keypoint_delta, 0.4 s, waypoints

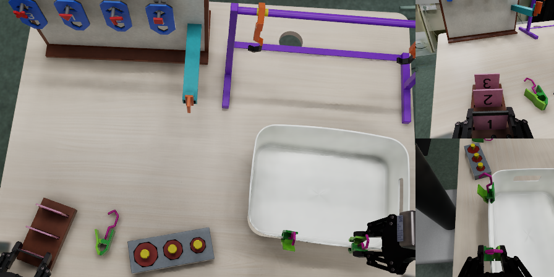R 252 852 72, -71 70 5, 12 5 99, 23. L -311 926 60, 33 26 91, 94 0 -34, 49. Camera 975, 0 96 28, 100 0 0

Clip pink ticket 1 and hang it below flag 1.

R500500500501500512498499489 L500500500488502505508501496
